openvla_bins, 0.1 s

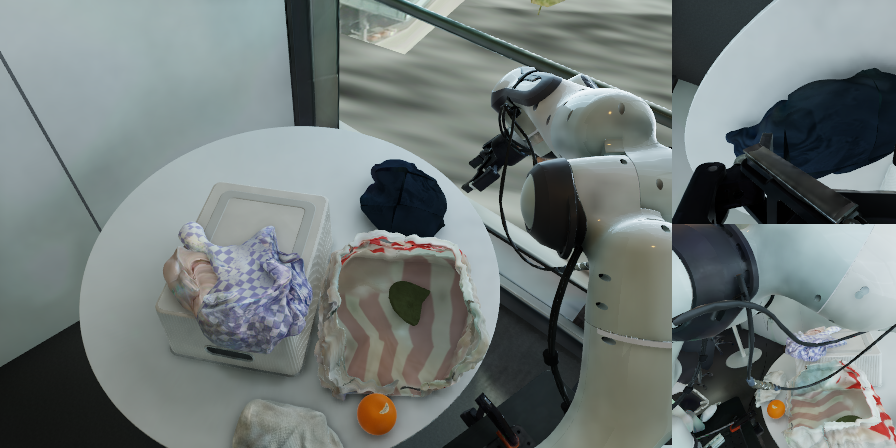R 320 -111 1192, -48 43 76, -36 69 -62, 88. Camera 969, 0 -65 -76

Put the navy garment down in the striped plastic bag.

126 130 128 121 132 140 255
